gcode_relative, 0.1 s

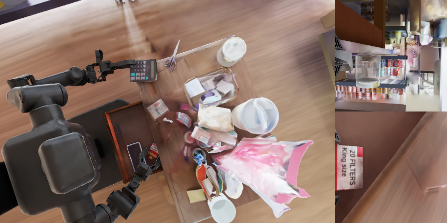R 233 -148 -76, 52 41 -74, 62 -79 0, 68. L 324 359 9, 98 -20 0, 0 1 100, 18. Camera 380 -4 1177, 1 4 -100, 93 -38 0

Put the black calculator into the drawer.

T1 G91 G1 X-0.8 Y-0.2 Z0.6 A0.0 B0.0 C0.0 S69.4
T2 G91 G1 X0.0 Y0.0 Z0.0 A0.0 B0.0 C0.0 S0.2
